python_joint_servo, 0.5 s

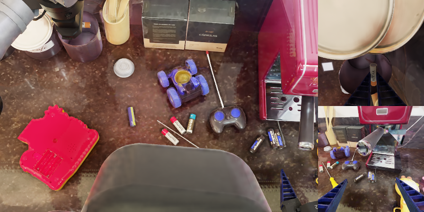R joints 66 -45 -12 -137 6 -17 -46, 238 -314 124, 92 27 -28, 28 -96 -1, 103. L joints -83 45 -60 -54 74 79 -30, 567 224 101, 24 7 -97, 97 3 24, 13. Camera 61 -13 931, 34 2 -94, 7 -100 0
right.servo_j([1.144, -0.792, -0.217, -2.393, 0.100, -0.289, -0.798])
right.gripper.move(0.103)
left.servo_j([-1.443, 0.793, -1.041, -0.946, 1.295, 1.376, -0.530])
left.gripper.move(0.013)

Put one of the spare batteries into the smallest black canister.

left.servo_j([-1.415, 0.730, -1.055, -0.835, 1.282, 1.312, -0.479])
left.gripper.move(0.000)
